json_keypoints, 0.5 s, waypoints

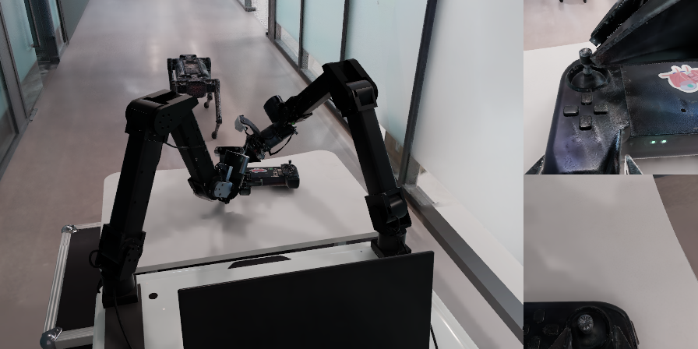R 428 -29 61, 9 83 -55, 98 -17 -10, 22. L 358 2 34, 89 -20 -42, -23 -97 -1, 40. Camera -804 206 722, 84 -21 -49, -24 -97 0
{"right": {"points": [416.9, -128.6, 127.4, 407.5, -25.4, 63.2, 448.9, -32.8, 59.2]}, "left": {"points": [251.7, 26.2, 83.6, 351.3, -27.1, 33.3, 364.9, 31.5, 34.1]}}

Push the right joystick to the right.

{"right": {"points": [378.9, -161.0, 194.5, 394.9, -107.6, 86.2, 415.5, -143.8, 79.6]}, "left": {"points": [251.6, 26.1, 83.5, 352.7, -21.4, 33.3, 363.6, 25.7, 33.9]}}
